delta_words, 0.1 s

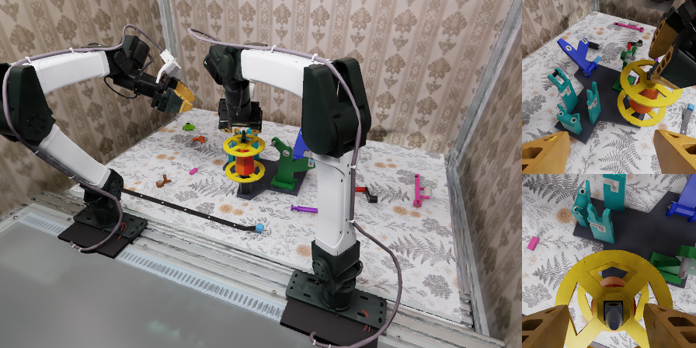R -51 375 737, 1 85 52, 100 2 -6, 52. L -197 324 801, 90 43 7, 10 -4 -99, 60. Camera 598, 0 58 82, 100 0 0

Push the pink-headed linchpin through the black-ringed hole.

R right 4 up 10 near 5 tipnear 1 tipright 1 open 1 L right 0 open 1
